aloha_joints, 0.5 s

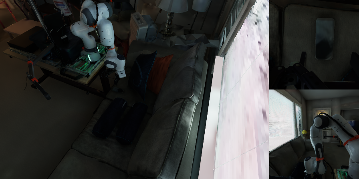R joints -24 40 1 -145 -43 172 15, 325 -95 325, -19 -1 -98, -8 100 1, 73. Camera 914 -950 1449, -27 58 -77, 91 42 0
[-0.412, 0.699, 0.010, -2.527, -0.753, 3.004, 0.254, 0.83]

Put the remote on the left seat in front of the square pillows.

[-0.726, 0.234, 0.354, -2.740, -0.429, 2.729, -0.059, 0.82]
